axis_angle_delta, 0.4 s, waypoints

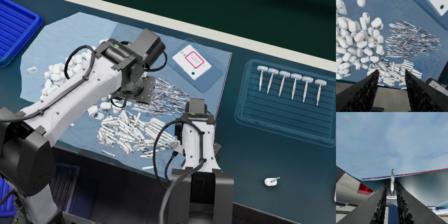R 265 -170 13, -11 -33 -94, 95 -30 -1, 19. L 375 69 119, 14 4 -99, 11 -99 -2, 53. Camera 75 -115 890, 34 11 -93, 30 -95 0

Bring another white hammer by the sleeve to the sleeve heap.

right position: 0.0 0.1 -0.3; rotation: 0.54 0.84 -0.02 0.4; gripper: 0.9
left position: 0.4 -0.3 0.6; rotation: -0.22 -0.95 -0.24 2.2; gripper: 5.4
